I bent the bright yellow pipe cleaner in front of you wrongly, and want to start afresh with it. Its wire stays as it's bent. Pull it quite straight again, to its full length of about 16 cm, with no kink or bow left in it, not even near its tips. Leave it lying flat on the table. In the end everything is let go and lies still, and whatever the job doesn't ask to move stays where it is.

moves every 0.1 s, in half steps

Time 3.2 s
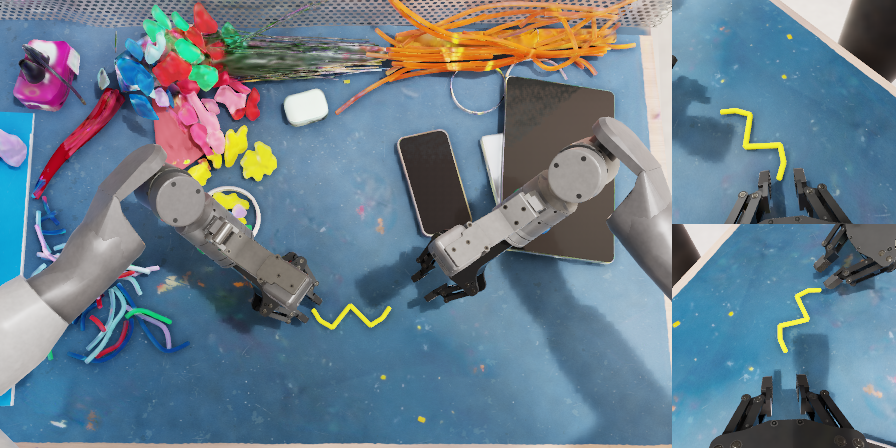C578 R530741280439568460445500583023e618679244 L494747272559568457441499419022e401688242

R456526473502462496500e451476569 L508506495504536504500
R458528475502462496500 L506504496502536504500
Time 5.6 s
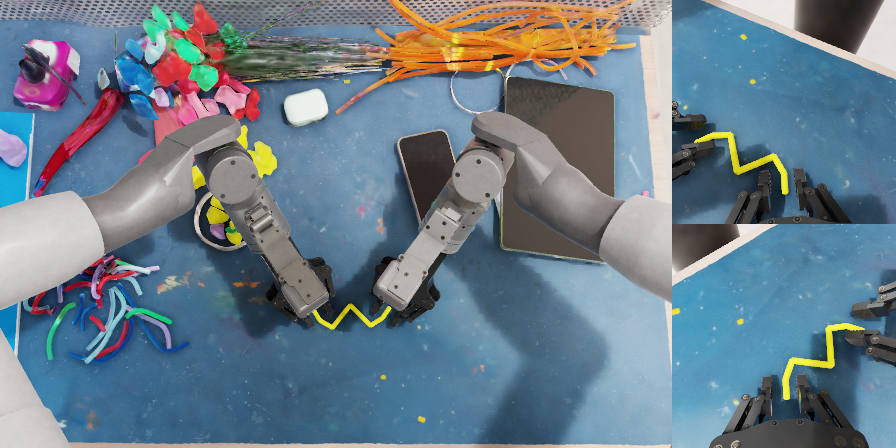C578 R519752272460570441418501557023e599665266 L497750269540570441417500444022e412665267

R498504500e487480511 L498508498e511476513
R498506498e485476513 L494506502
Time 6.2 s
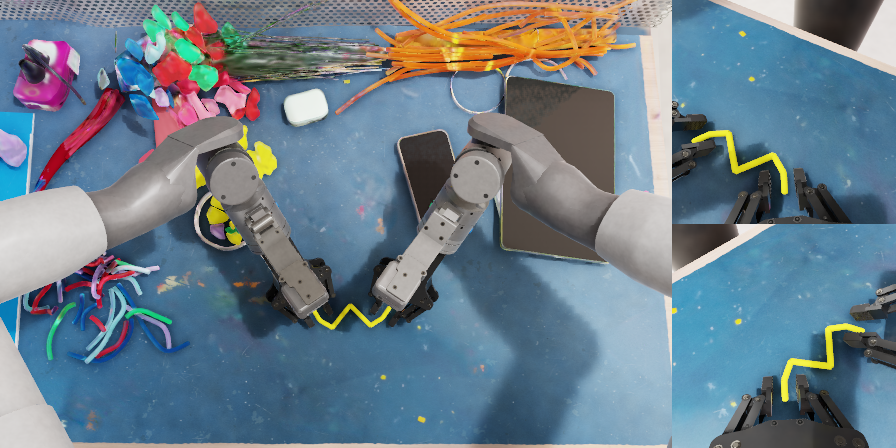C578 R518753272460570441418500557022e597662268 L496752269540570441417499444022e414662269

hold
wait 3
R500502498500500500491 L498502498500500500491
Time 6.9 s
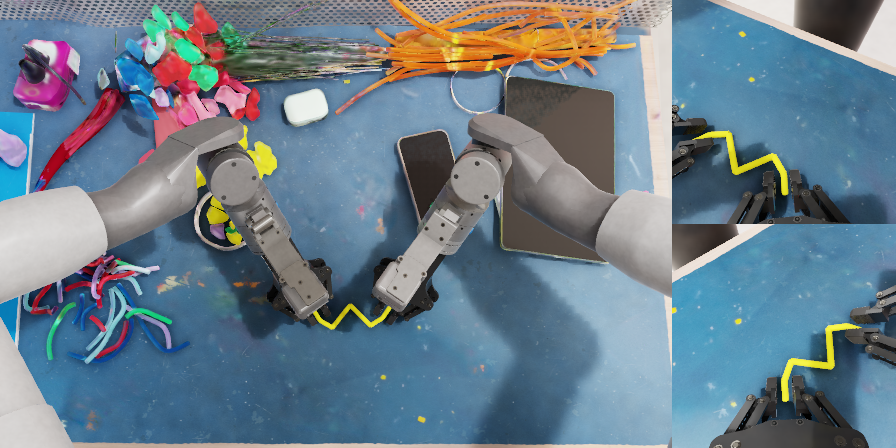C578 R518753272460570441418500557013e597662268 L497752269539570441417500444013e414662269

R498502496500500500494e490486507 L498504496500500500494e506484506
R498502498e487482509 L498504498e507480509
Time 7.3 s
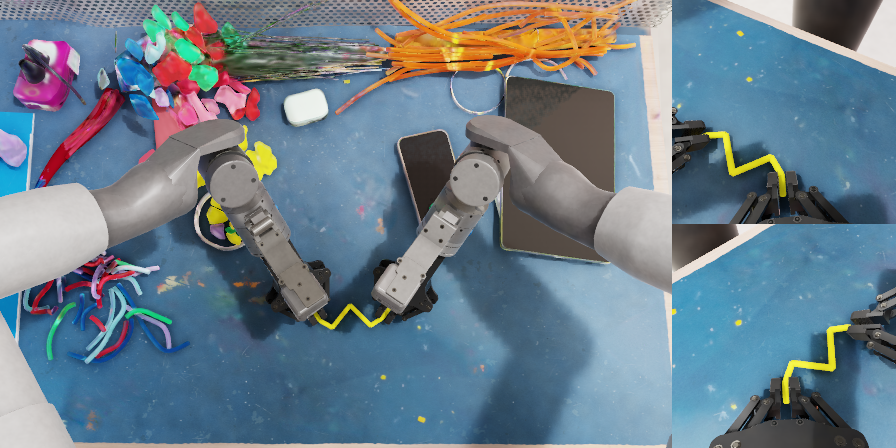C578 R518753271460570441418500557007e595660269 L496752269539570441417499444006e415660270

R500502500500500500492 L502502498500500500492
hold
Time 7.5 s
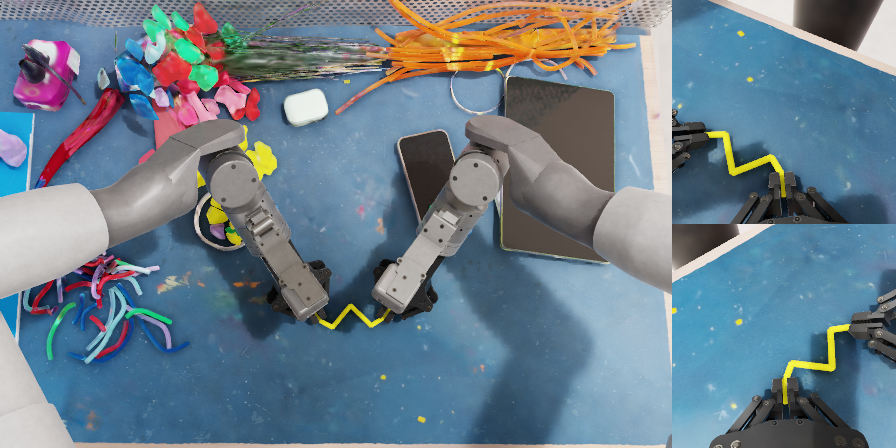C578 R518753271460570441418500557005e595660269 L496752269539570441417499444004e415660270

Re492490505 Le506488506
R500500500500506500500e502486502 L498500500500492500500e496484500
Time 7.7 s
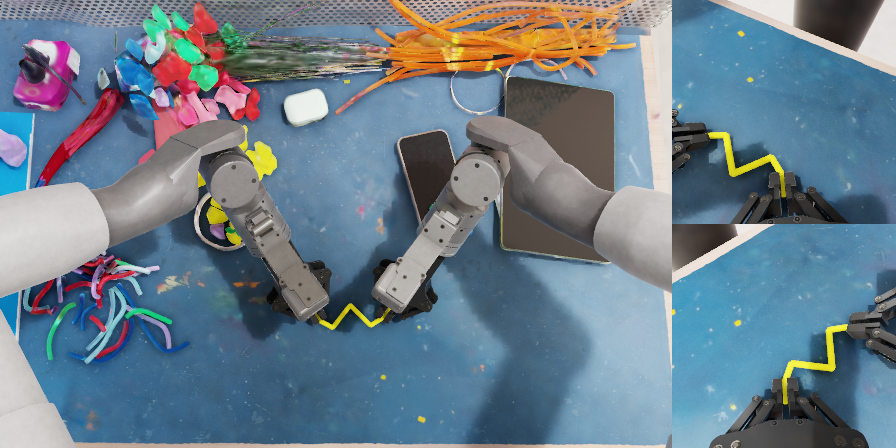C578 R518753271459570442418500558005e595659269 L497752269540570441418499443004e415659270

R504500500500512500496 L496500500500486500496
R508500501500524500496 L492498501500476500496
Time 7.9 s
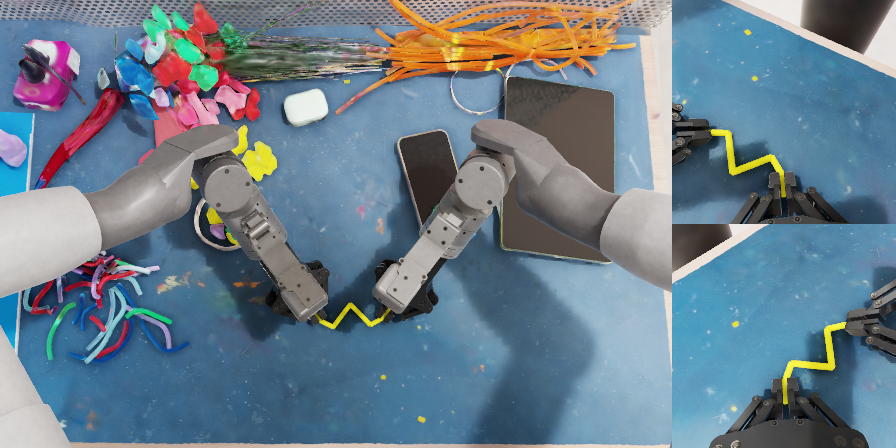C578 R518753271457570443420500560005e596659269 L497752269543570443420500440004e414658269

R510498501500532500496 L490498501500468502496
R512498501500534500496 L488498499500464502496
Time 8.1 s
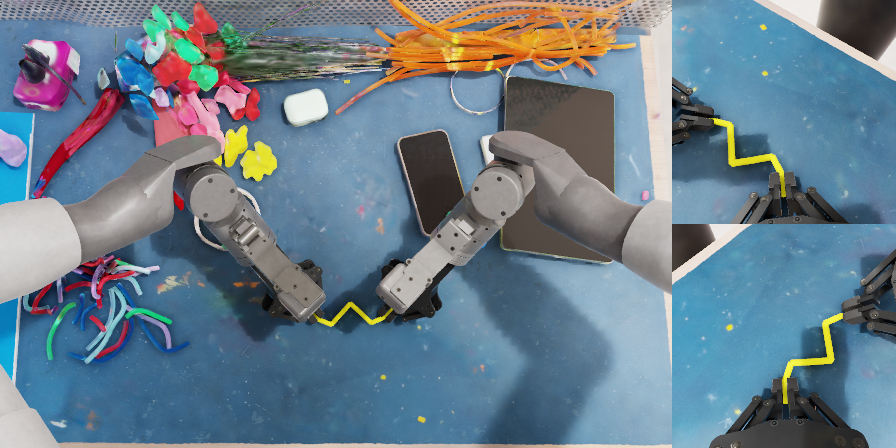C578 R519753272449570450430500571005e603658266 L496752269550571450430499429004e408657265

R512498501498534500496 L490498497500466500496
R510498501498534500496 L490498499500466500496
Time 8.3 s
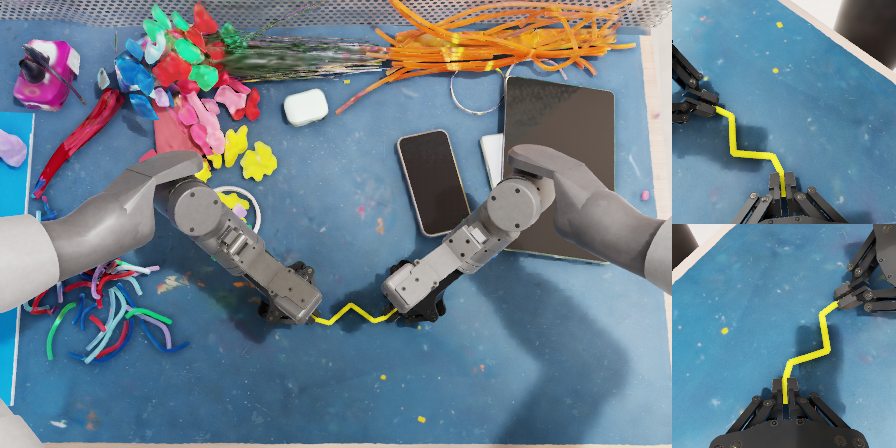C578 R520753272444570457439500579005e608657262 L495752270556571457440500420005e404657261

R508498501500534500496 L490500499500466500496
R508498499500532500496 L492500499500466500496e457508451
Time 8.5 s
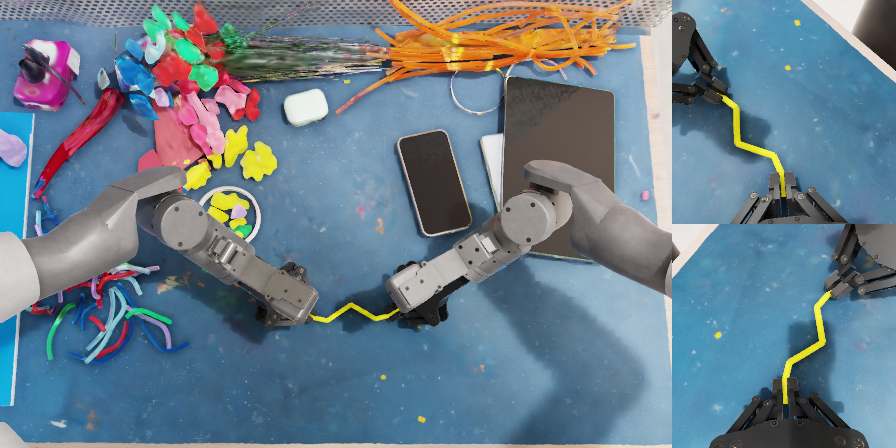C578 R520753272440570462447500585005e611657260 L494752270560571463447500415005e401656258

R508498499500532500496 L492500497498464500496e459510449
R508498501498534500496 L494500498498464498496
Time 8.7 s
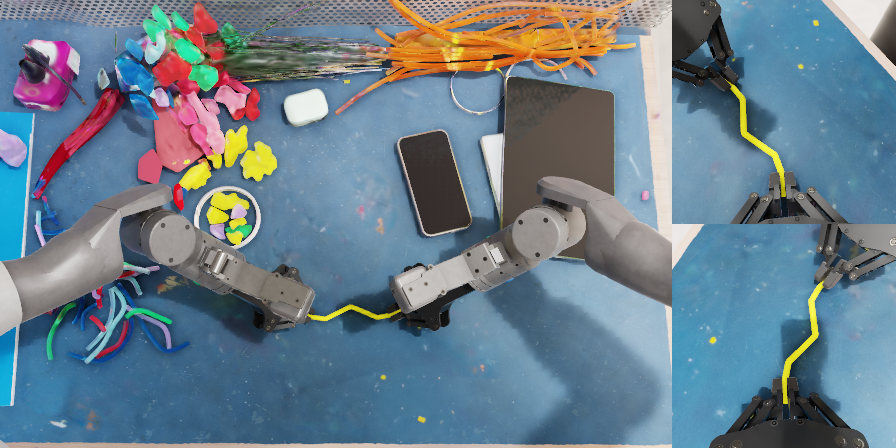C578 R521753273435571472460500591005e616656255 L494752270565571473462500408005e395658252

R508498501498534500496e541506457 L494500498498466500496
R508500499500534500496e539510454 L492500495498466500496
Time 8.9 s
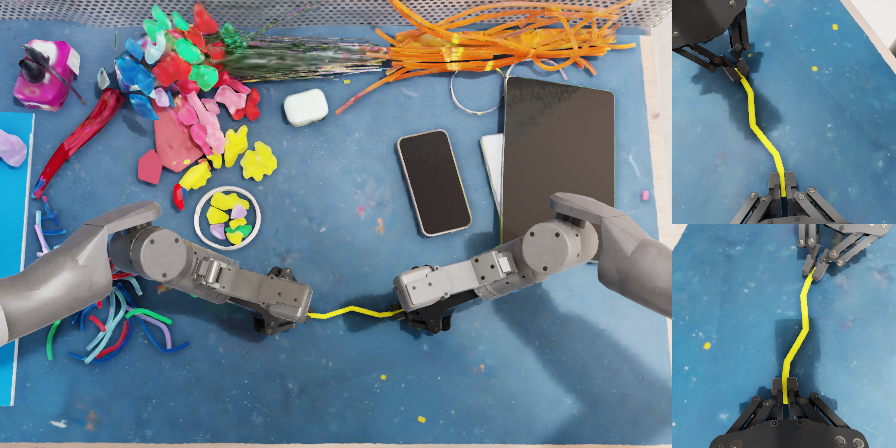C578 R522753273433571477468500595005e619656252 L494752271567571479471500404005e393658249

R506500498500534502496 L492502495500466500496
R506500498498534500496 L492504495498466502496
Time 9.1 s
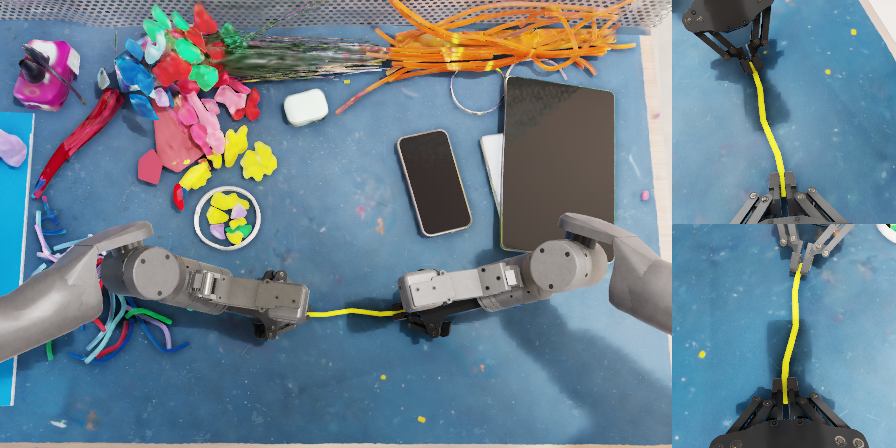C578 R522753273430570486480499598005e623657248 L493752271569571489483501401005e390658244

R506502498498534500496 L492504495498466502496
R508502497498524500496 L488506495498476502496e484508465
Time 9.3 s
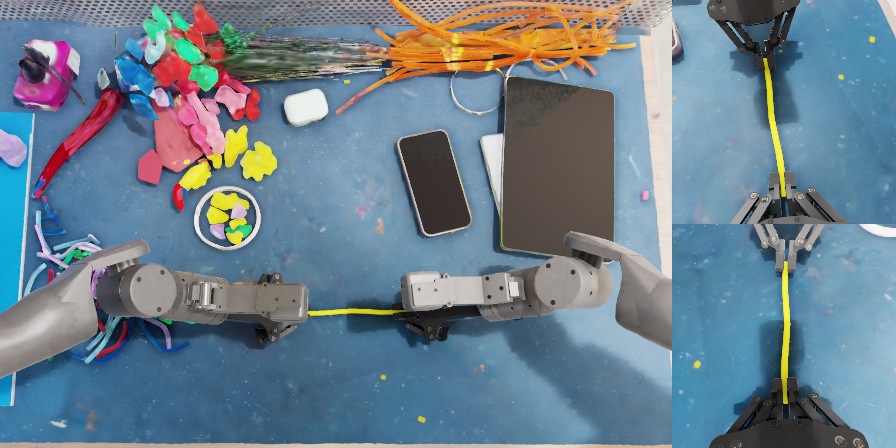C578 R522752273429570495493499600005e626657244 L493751271570571498497500400005e388658240

R512504497498514498496 L486506493498486502496e488506473
R514506503498508498496 L488506499500492502496
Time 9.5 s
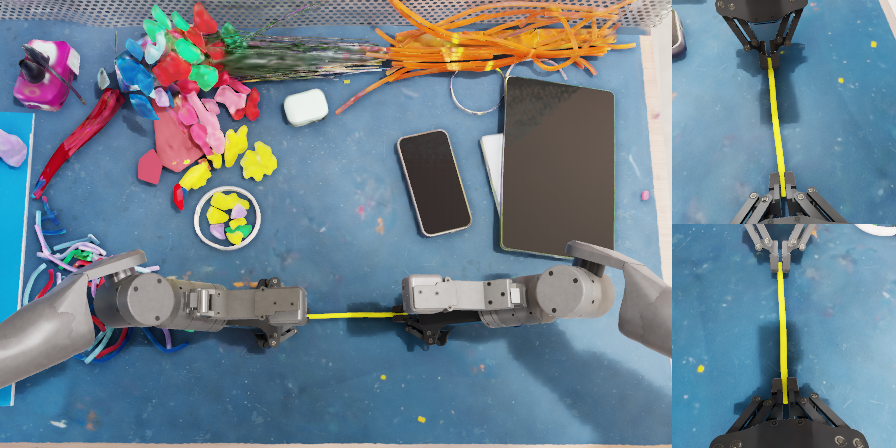C578 R522752273428570497496500600005e626657243 L493751270571571500500500400004e387658238

R514508503 L488508501
R512508505 L488510503
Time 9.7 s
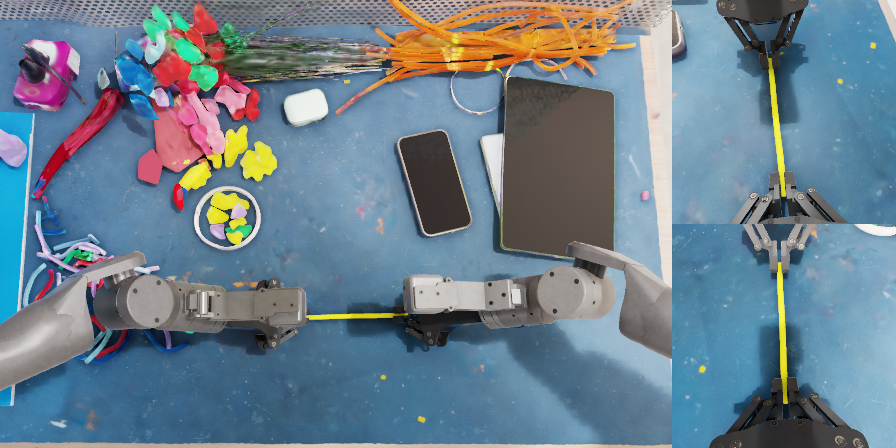C578 R522752272428569497496500600005e626657243 L493751270571570500500500400004e387658237

R512508505 L488510503
R514508505 L488510503
R514508505 L488510503
R514508505 L488510503
R512510505 L488510503
R510510505 L492510503
R508508507 L494510504
R508506507500504496514 L492508501498498504514
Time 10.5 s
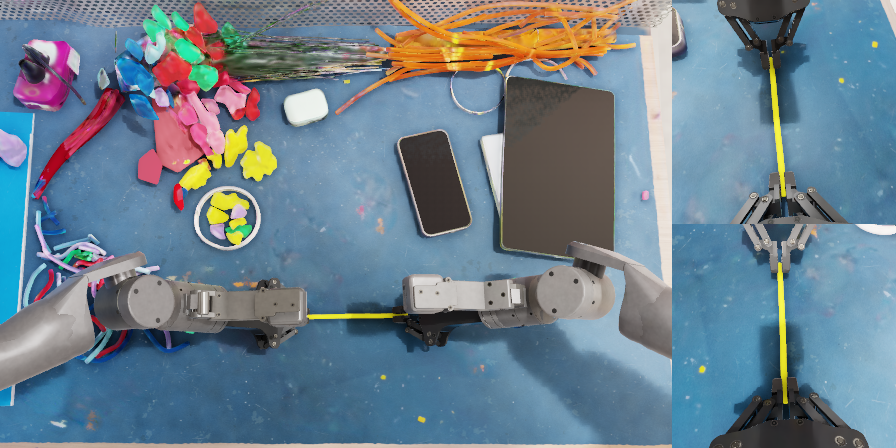C578 R522752273428570497497500600006e626657243 L493751270570571500500500400006e387659238

R510504507500504496507 L492506501498498502508
R510500503500502498512 L492502503500498502512
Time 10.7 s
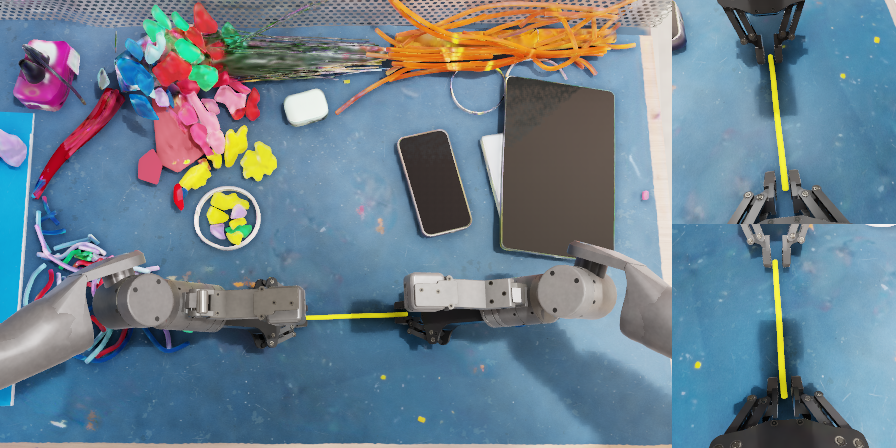C578 R523753273429571498497500600014e627657242 L492752271570572500501499400014e387658237

R506496500500502500507 L494496500500498500507
R508492499500502500507 L492490499500500500507
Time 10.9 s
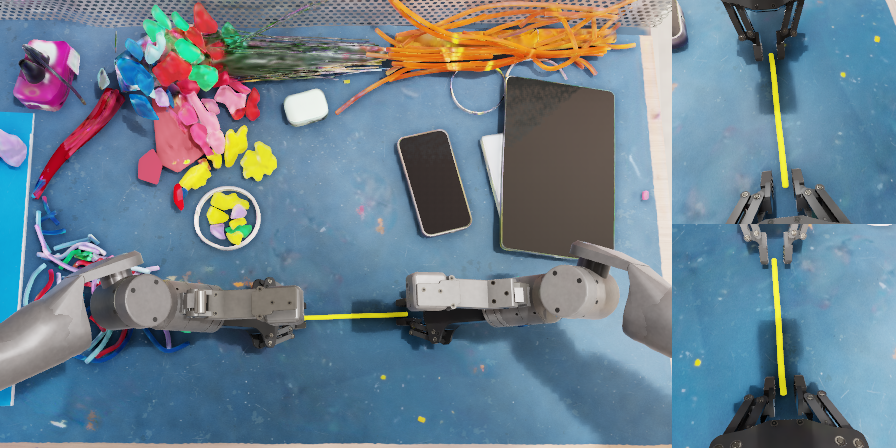C578 R524752273429571498498500600019e627657242 L491751271569572500501499400019e387658236

R510488501 L490488499
R520476501 L482476503
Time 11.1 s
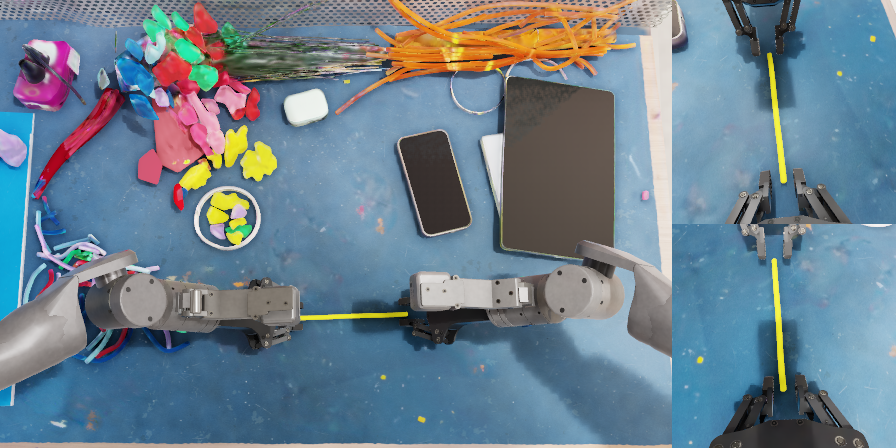C578 R525751273429571498498500600021e628656241 L490750270569572500501499400021e386658235

R528464500 L474464502
R538456502 L462454504
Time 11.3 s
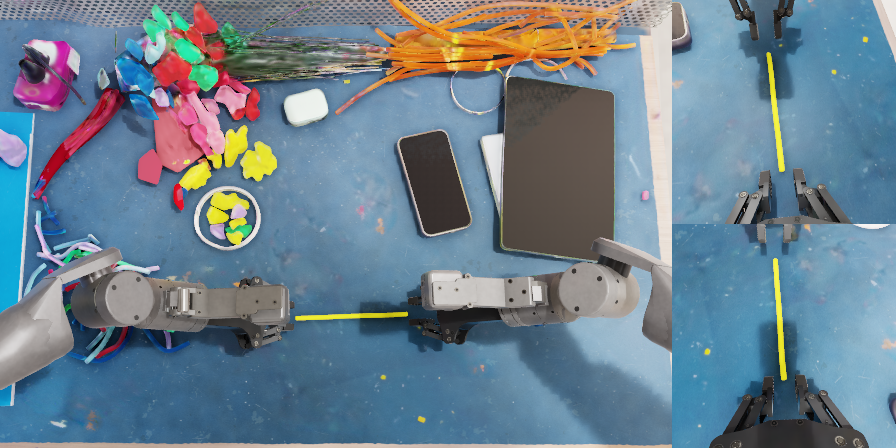C578 R529747273430571498497500600021e630654236 L486746270569572499501499400021e384655230

R546452503 L456450503
R538462504 L464462506
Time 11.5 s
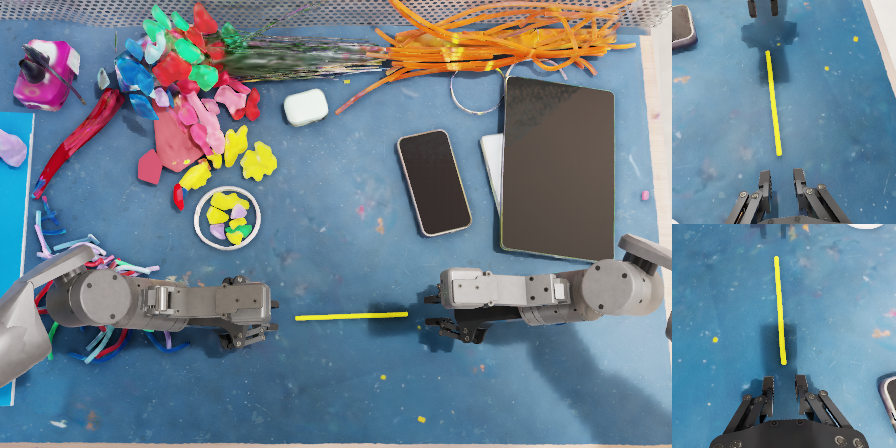C578 R533743273430571498497501600021e632652233 L483742270569572499500499400021e383654225

R526474504 L474474506
R512486501 L488486503
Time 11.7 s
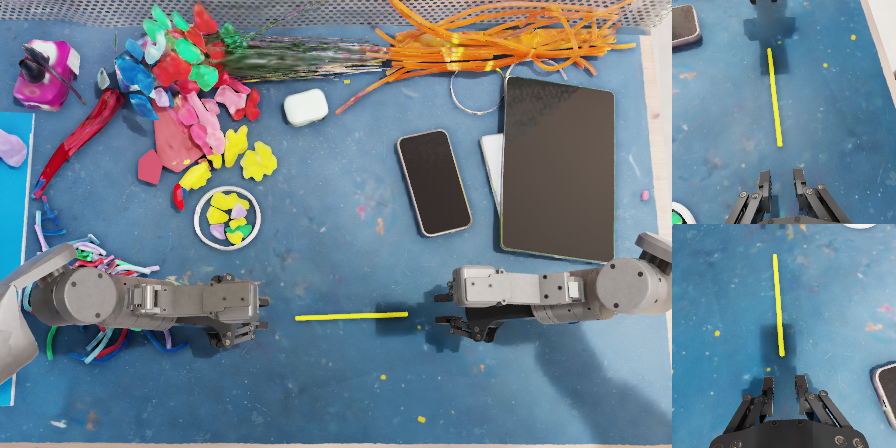C578 R536740274430571498498500600021e634650229 L479740270569572500501499400021e382653221

R502494500 L498494504
hold
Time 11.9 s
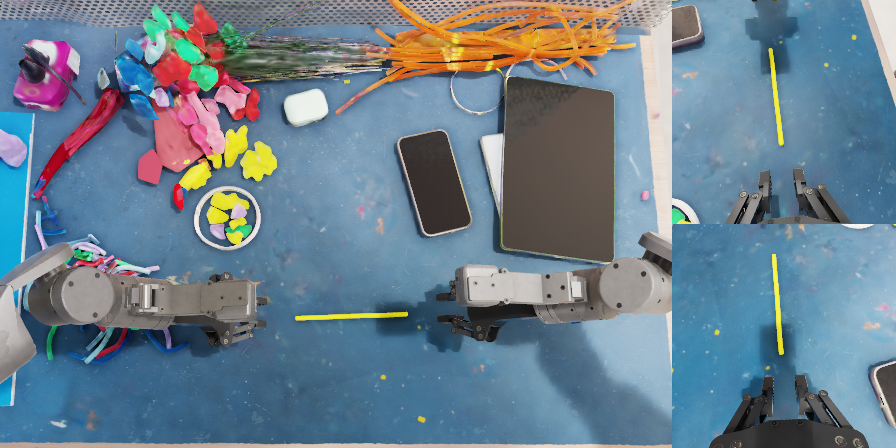C578 R536740274430571499498500600021e634650229 L479739270569572500501499400021e382653220

hold
hold
hold
